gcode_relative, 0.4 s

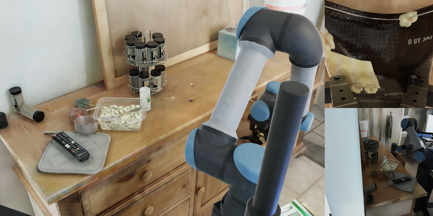R 344 -429 64, 6 2 -100, 99 16 7, 53. Camera -471 584 1083, 70 -43 -57, -52 -86 0

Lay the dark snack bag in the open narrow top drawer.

G91 G1 X0.0 Y-0.8 Z0.7 A0.0 B0.0 C0.0 S53.0
